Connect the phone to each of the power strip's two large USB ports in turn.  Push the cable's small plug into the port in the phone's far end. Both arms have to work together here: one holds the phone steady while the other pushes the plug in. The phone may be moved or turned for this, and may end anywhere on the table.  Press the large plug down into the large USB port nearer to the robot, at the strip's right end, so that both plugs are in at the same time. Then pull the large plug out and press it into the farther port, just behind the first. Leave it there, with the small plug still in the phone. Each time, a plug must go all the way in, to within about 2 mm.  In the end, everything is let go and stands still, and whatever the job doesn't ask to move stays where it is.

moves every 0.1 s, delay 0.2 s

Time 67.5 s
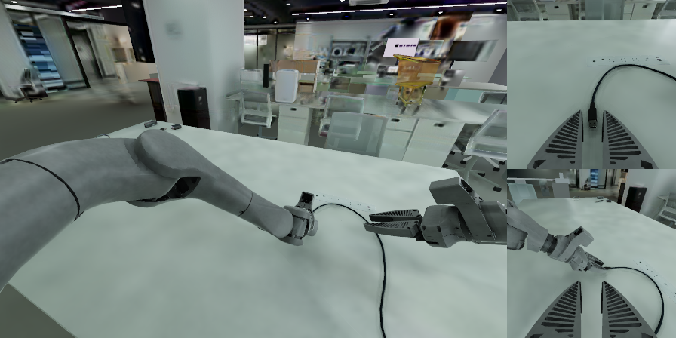C530 R574601355442557558569498572035e617573226 L548646403534564569590500456035e462531321 E500530

L501504502
L501502501
hold
hold
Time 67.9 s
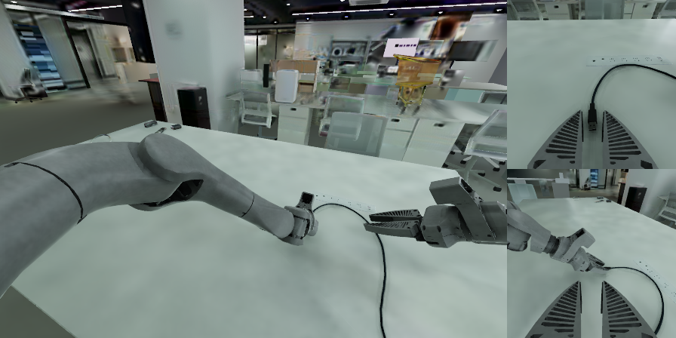C530 R574601355442557558569498572035e617573226 L549647404534564569590500456035e463532320 E500530

hold
L499501500500500500471
L499501500500500500471
L500500501500500500489
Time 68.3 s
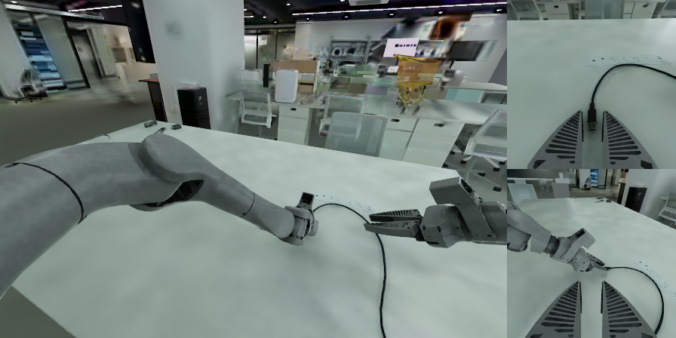C530 R574601355442557558569498572035e617573226 L549647404534564569590500456026e463532320 E500530

L500500501500500500493
L499500500500500500493
L500500500500500500493
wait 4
L500491500
L500481500
L499475501
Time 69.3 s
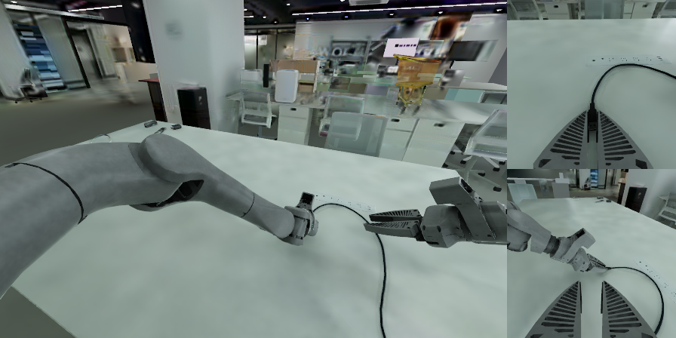C530 R574601355442557558569498572035e617573226 L549646404534564568590500455014e463530321 E500530

L497474502
L491478500503504501490
L485482499506507503490
R491507509505495497500 L481488499508508503490
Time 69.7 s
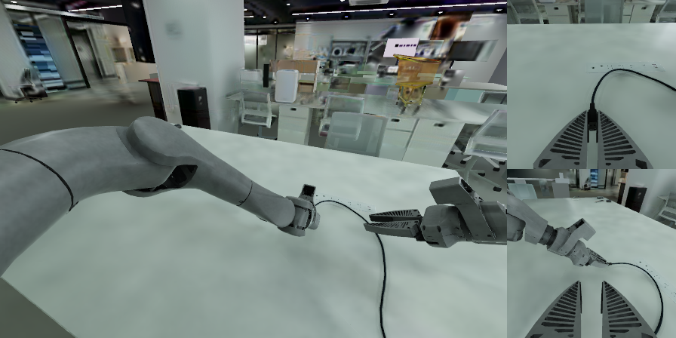C530 R574601355442557558569498572035e617573226 L548638403535564568589500454014e460525321 E500530

R482513518509489494500 L482491500508509503490e476496504
R478513523511487493500 L481495498507509503490e475499504
R480510524512487493500 L478499498507509503490
R480510525513487493500 L480498497507509503490
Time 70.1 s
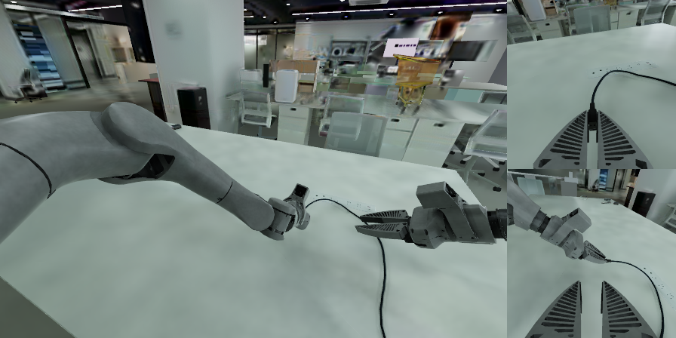C530 R567606360439556556559486579035e617573229 L540634402541558570582511443014e451521323 E500530

R481509526513487492500 L482495498508509503490
R481508526513487492500 L482494498508509502490
R481507527513488493500 L482495498507509502490
R481505528514488493500 L482495498507509503490
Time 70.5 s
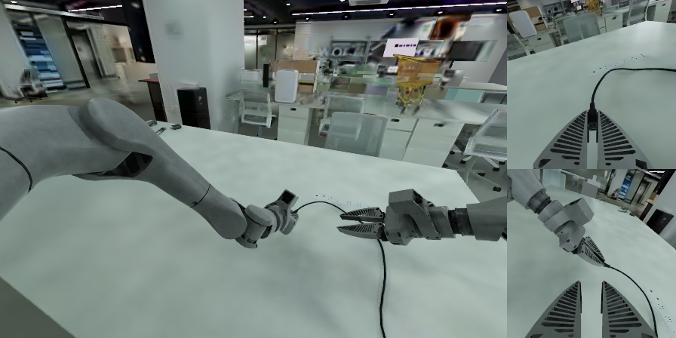C530 R558614368434554552541468586035e618573238 L531635401548553570572522435014e444520323 E500530

R481503529514487493500e490515534 L482495498508510503490
R481501530514487493500e485520536 L482495498508510502490e480501499
R479499531514488494500 L482495498507509502490e479502499
R478501530514488494500 L480497498507508503490
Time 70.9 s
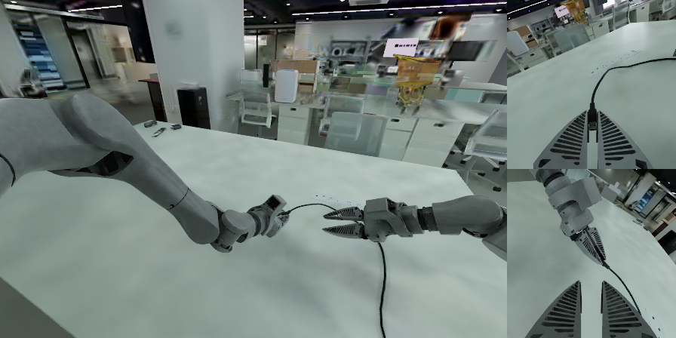C530 R551621375431554548523453585035e616576249 L525634400554549569562531429014e439520323 E500530

R476503529513487495500 L480497497507509503490
R470503528513487495500 L481495498508509503490
R465502528513488495500 L481495500508509503490
R460501522510491497500 L481495500508509503490e475506496
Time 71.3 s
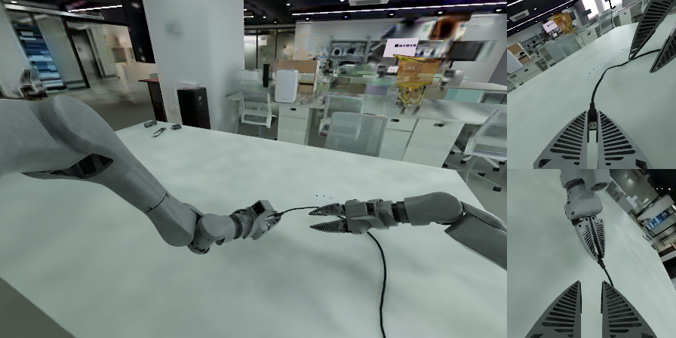C530 R543627384428554544501438579035e608583263 L517634397561545565551542424014e432521323 E500530

R458499518507493498500 L481495500508509503490e471507495
R459499512504496499500 L474501500507508503490
R461497509502498501500 L476501499507508503490
R463498505 L479498498507509503490
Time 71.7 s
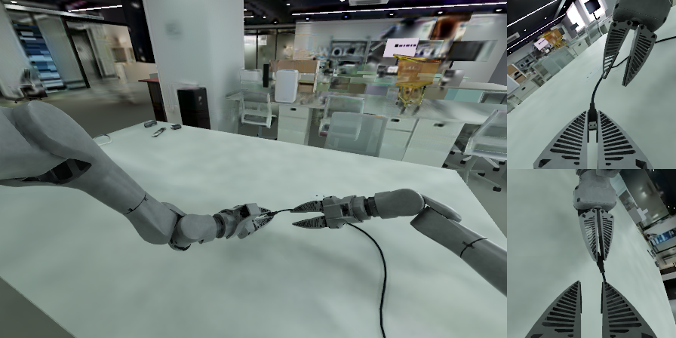C530 R526630392426554541487430570035e598587274 L508633396568540561536554424014e423523321 E500530

R463499504 L481498497507509503490e476508493
R463499504 L480498498507509503490e473510491
R463499504 L473502499507508504490
R463499504 L476500498507508503490
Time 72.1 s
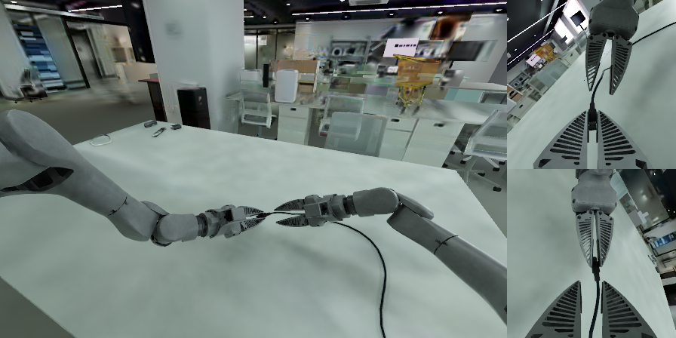C530 R514630393426553540487429570035e593590277 L502632395574538555524562425014e418525320 E500530

R463499503 L479499497507509503490
R477498503 L488500498504505502490e489508495
R491497502 L496501500e491505496
R498498502 L497502499
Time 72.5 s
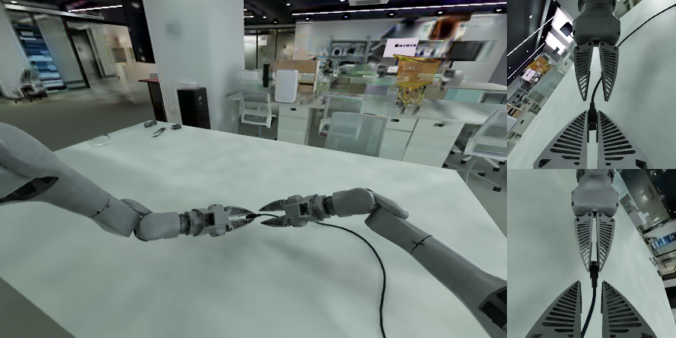C530 R501631394426553540487429570035e588592279 L493632394579536550513570430014e413528318 E500530

R498499502 L499502497
R498499501 L501501498
hold
hold
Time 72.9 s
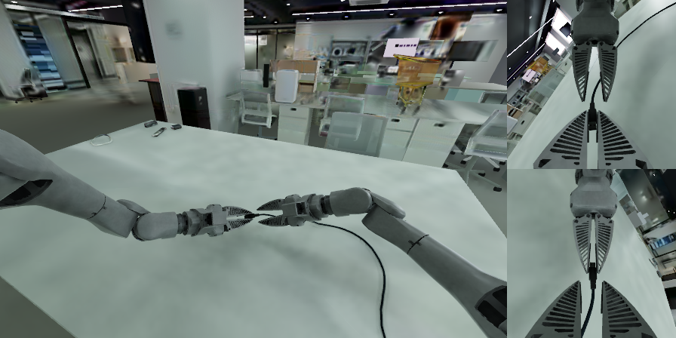C530 R500630394425553540487429569035e587592279 L492632394578536550513570430014e411529317 E500530

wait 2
R495502502497499497500
R491504504493499494500
R491502507495499496500
R491502508
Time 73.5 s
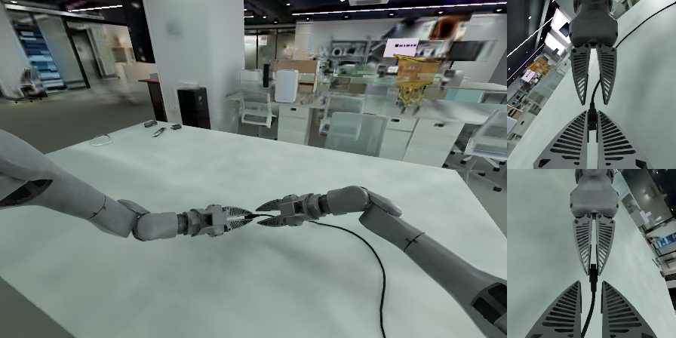C530 R498632394427558537484433573035e585592281 L493632394579536550512570430014e411529317 E500530

R492505505
R491504504
R493503503
R495502502
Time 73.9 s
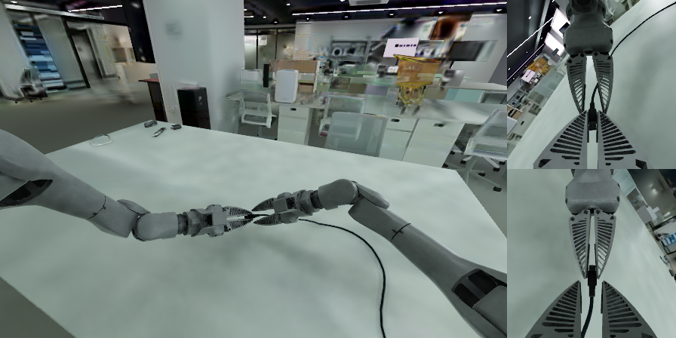C530 R494634397428559536483435574035e582591285 L493632394579536550512570430014e411529317 E500530

R497500501
hold
hold
hold
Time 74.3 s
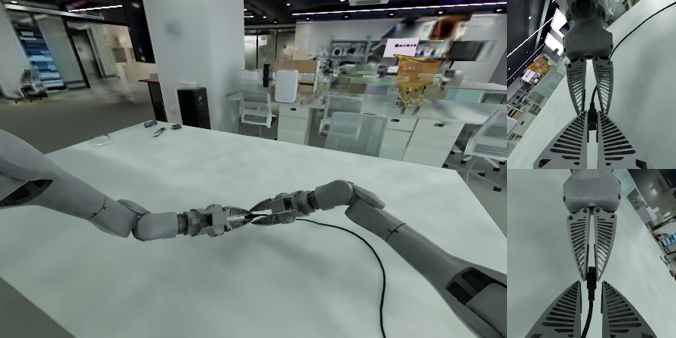C530 R493635397428559536483435574035e580591286 L493632394579536550512570430014e411529317 E500530

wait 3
R500501501
R501501501
R501500500499500500464
R500500500499500500464
R500500500500500500484
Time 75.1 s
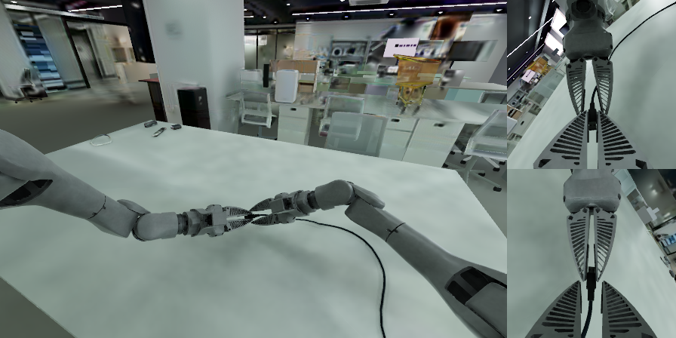C530 R493635397428559536483435574026e580591286 L493632394579536550512570430014e411529317 E500530

R500500500500501500485
R500500500500501500485
hold
hold
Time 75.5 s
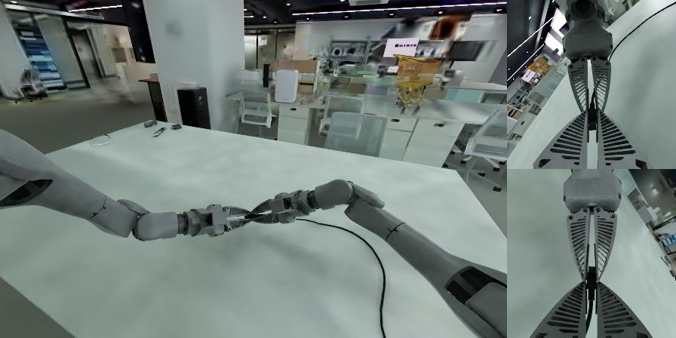C530 R493635397428560536483435574016e580591286 L493632394579536550512570430014e411529317 E500530

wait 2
L500500500500500500522
L500500500500500500522
L500500500500500500518
hold
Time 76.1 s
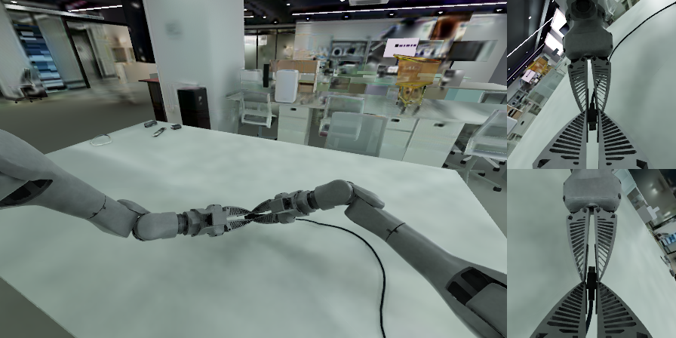C530 R493635397428559536483435574016e580591286 L493632394579536550512570430025e411529317 E500530

hold
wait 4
L493497496
L486494491
L479488489e474493485
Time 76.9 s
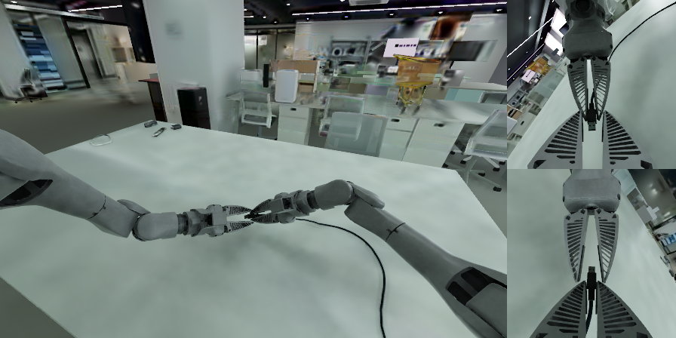C530 R493634397428559536483435574016e580591286 L492632393579537550512570430035e408528315 E500530

L476484487e468492481
L480491495
L491496501
L499499501
